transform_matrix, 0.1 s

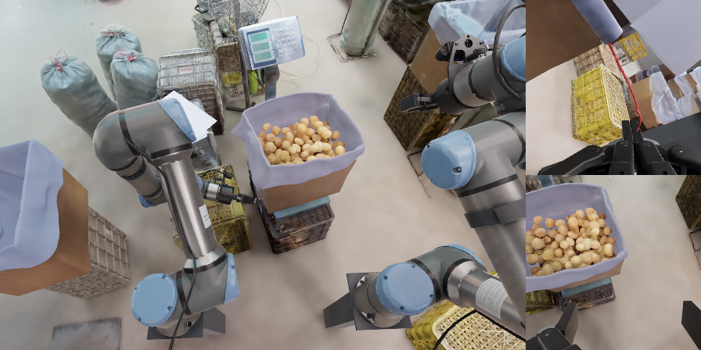R 370 -361 1202, 48 2 -88, 1 -100 -2, 88. L 394 44 660, -20 -96 -18, -48 -7 88, 2. Camera -110 25 1754, 50 0 -87, -4 -100 -3
right matrix: 0.876 0.010 0.482 0.370 0.000 -1.000 0.020 -0.361 0.483 -0.017 -0.876 1.202; gripper: 0.088
left matrix: 0.857 -0.477 -0.197 0.394 -0.260 -0.068 -0.963 0.044 0.446 0.876 -0.182 0.660; gripper: 0.002

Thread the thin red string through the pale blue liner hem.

left matrix: 0.915 -0.316 -0.249 0.390 -0.272 -0.030 -0.962 0.044 0.297 0.948 -0.113 0.670; gripper: 0.000
